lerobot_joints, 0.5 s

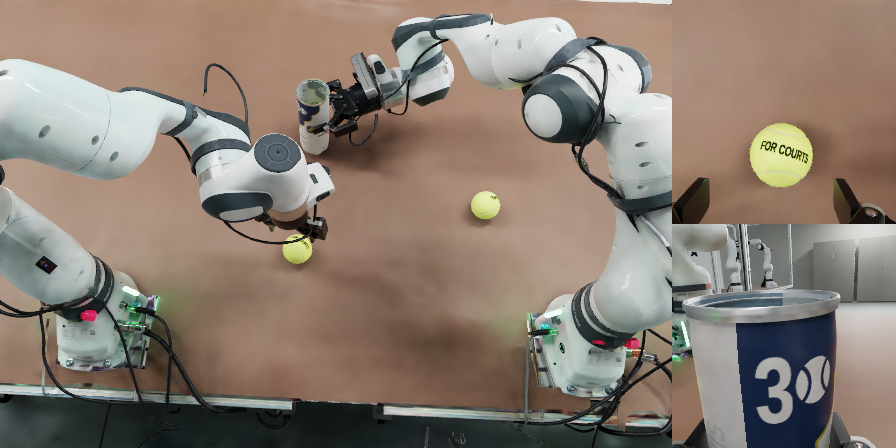R joints 29 50 9 -91 91 113 -140, 443 97 122, -34 92 -17, 94 34 -2, 74. L joints -33 -3 -41 -149 1 149 -61, 138 109 122, 4 0 -100, -23 -97 -1, 85. Camera -277 14 1124, 40 0 -91, 5 -100 2
{"right_j1.pos": 29.0, "right_j2.pos": 50.0, "right_j3.pos": 9.4, "right_j4.pos": -90.8, "right_j5.pos": 91.4, "right_j6.pos": 112.9, "right_j7.pos": -140.3, "right_grip.pos": 87, "left_j1.pos": -32.5, "left_j2.pos": -3.2, "left_j3.pos": -40.8, "left_j4.pos": -149.3, "left_j5.pos": 1.3, "left_j6.pos": 148.6, "left_j7.pos": -61.3, "left_grip.pos": 99}

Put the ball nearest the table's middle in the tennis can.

{"right_j1.pos": 29.0, "right_j2.pos": 50.0, "right_j3.pos": 9.4, "right_j4.pos": -90.8, "right_j5.pos": 91.4, "right_j6.pos": 112.9, "right_j7.pos": -140.3, "right_grip.pos": 41, "left_j1.pos": -36.1, "left_j2.pos": 15.1, "left_j3.pos": -32.3, "left_j4.pos": -146.3, "left_j5.pos": 23.5, "left_j6.pos": 158.4, "left_j7.pos": -77.3, "left_grip.pos": 100}
